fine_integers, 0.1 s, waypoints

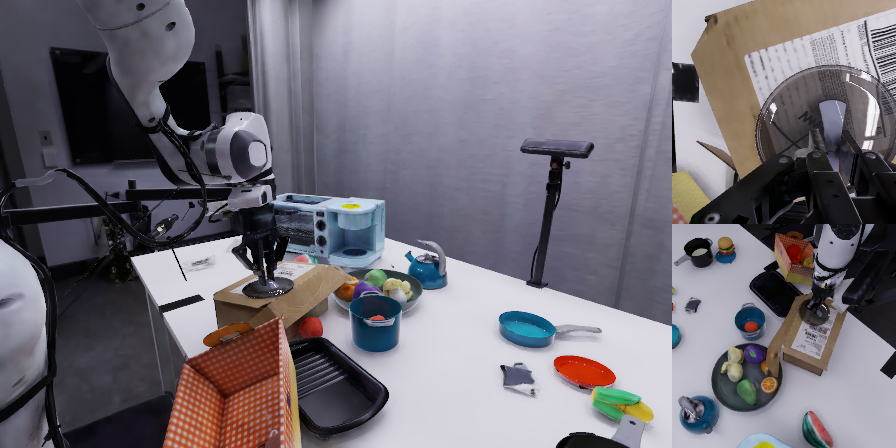R 412 278 145, 2 -7 -100, 99 12 1, 17. Camera 105 -411 458, 57 78 -25, 81 -59 -3
41169,27812,14487,20387,23075,-552,1726

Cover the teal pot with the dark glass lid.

41205,27768,14413,20379,23056,-547,0
